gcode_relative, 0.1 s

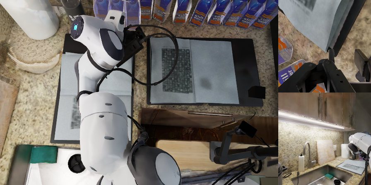R 766 190 47, 30 -58 -76, -29 70 -65, 31. Camera 302 212 850, 28 -2 -96, 0 -100 2

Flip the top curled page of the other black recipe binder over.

G91 G1 X0.6 Y-1.4 Z-2.4 A-0.3 B-0.4 C-0.8 S30.3
